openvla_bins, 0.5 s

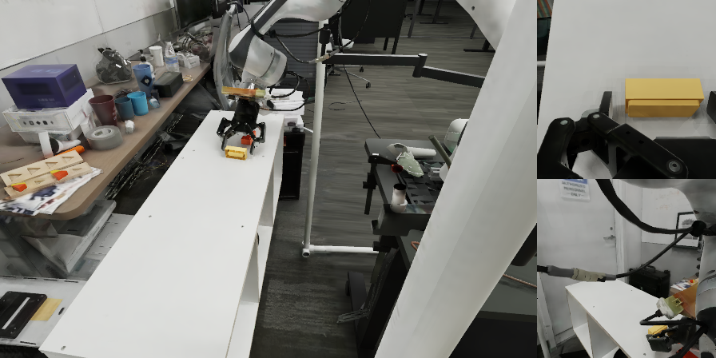R -96 -81 902, -20 94 -28, -97 -15 20, 88. Camera 497, 0 -80 -60

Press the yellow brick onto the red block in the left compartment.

129 127 128 128 128 128 140
